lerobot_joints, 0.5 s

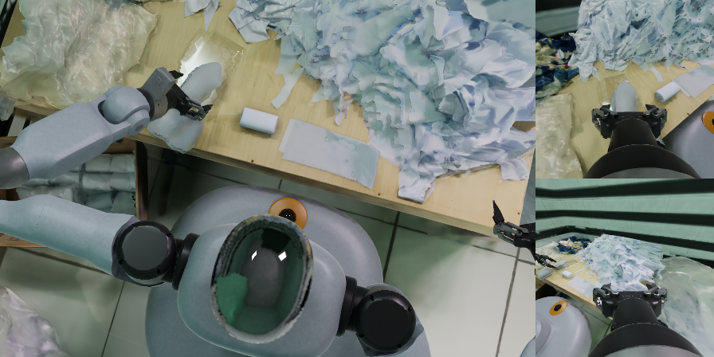R joints -144 49 112 123 58 -29 -46, 305 -442 614, 75 33 -57, 40 -92 0, 102. L joints 161 4 -93 -119 -77 26 -5, 417 276 385, 48 -31 -82, -53 -85 1, 102. Camera -53 -19 2115, 17 5 -98, 26 -97 0
{"right_j1.pos": -143.8, "right_j2.pos": 48.7, "right_j3.pos": 111.8, "right_j4.pos": 122.6, "right_j5.pos": 57.6, "right_j6.pos": -28.9, "right_j7.pos": -46.3, "right_grip.pos": 100, "left_j1.pos": 161.0, "left_j2.pos": 3.8, "left_j3.pos": -93.1, "left_j4.pos": -118.8, "left_j5.pos": -76.9, "left_j6.pos": 26.1, "left_j7.pos": -4.9, "left_grip.pos": 100}

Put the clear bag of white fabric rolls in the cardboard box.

{"right_j1.pos": -143.8, "right_j2.pos": 48.7, "right_j3.pos": 111.8, "right_j4.pos": 122.6, "right_j5.pos": 57.6, "right_j6.pos": -28.9, "right_j7.pos": -46.3, "right_grip.pos": 100, "left_j1.pos": 151.1, "left_j2.pos": 8.7, "left_j3.pos": -79.6, "left_j4.pos": -115.5, "left_j5.pos": -79.2, "left_j6.pos": 21.5, "left_j7.pos": -6.2, "left_grip.pos": 61}
